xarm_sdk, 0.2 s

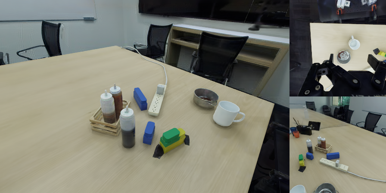R 351 -99 415, -12 -4 -99, 10 99 -5, 87. Camera 410 535 420, 49 -66 -57, -78 -62 4
arm.set_servo_cartesian([351.1, -99.5, 414.7, -177.1, -6.5, 173.7])
arm.set_gripper_position(844)

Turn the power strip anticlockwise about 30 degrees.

arm.set_servo_cartesian([374.8, -95.6, 408.2, -176.8, -6.1, 170.3])
arm.set_gripper_position(850)
